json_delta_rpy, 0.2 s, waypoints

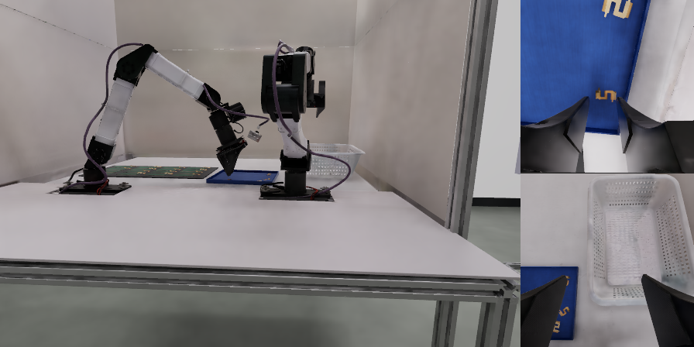R 233 -332 236, 90 -7 -43, -8 -100 0, 94. L 150 -89 41, 1 -41 -91, -100 -4 0, 37. Camera -890 -273 226, 98 8 -18, 8 -100 0

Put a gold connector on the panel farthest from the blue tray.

{"right": {"position": {"x": -0.1, "y": -0.2, "z": 0.1}, "rotation": {"roll": 0.0, "pitch": -0.1, "yaw": -0.1}, "grip": 0.99}, "left": {"position": {"x": -0.9, "y": 1.6, "z": -1.0}, "rotation": {"roll": 0.5, "pitch": 0.2, "yaw": -0.2}, "grip": 0.38}}
